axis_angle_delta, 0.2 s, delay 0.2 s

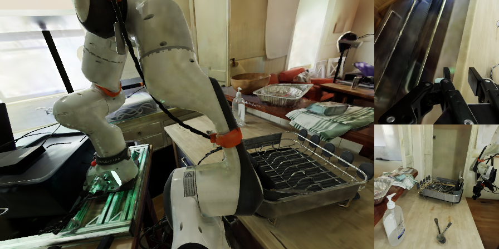R 349 -173 32, 20 78 -59, 48 44 76, 30. Camera 286 -556 514, 5 90 -43, 99 -10 -11

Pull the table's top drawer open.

position: 1.6 -4.5 -6.8; rotation: 0.91 -0.16 -0.38 13.8
